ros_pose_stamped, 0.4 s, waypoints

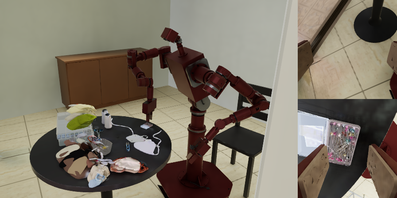R 387 -19 50, 3 -1 -100, -71 -70 -2, 35. L 267 406 -53, 68 0 -73, -25 -94 -23, 74. Base. Camera 951 1659 850, -30 -89 -34, -95 32 0
right_pose: {position: {x: 0.3871, y: -0.0186, z: 0.0500}, orientation: {x: -0.922, y: 0.386, z: -0.015, w: 0.003}}
right_gripper: {position: 0.0355}
left_pose: {position: {x: 0.2674, y: 0.4064, z: -0.0535}, orientation: {x: -0.917, y: 0.159, z: -0.362, w: 0.060}}
left_gripper: {position: 0.0740}
base: {forward: 0.0000, left: 0.0000, turn_left: 0.000}

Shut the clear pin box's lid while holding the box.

right_pose: {position: {x: 0.3783, y: -0.0214, z: 0.1397}, orientation: {x: -0.959, y: 0.251, z: -0.129, w: 0.038}}
right_gripper: {position: 0.0736}
left_pose: {position: {x: 0.2675, y: 0.4064, z: -0.0534}, orientation: {x: -0.917, y: 0.158, z: -0.362, w: 0.060}}
base: {forward: 0.0000, left: 0.0001, turn_left: 0.000}
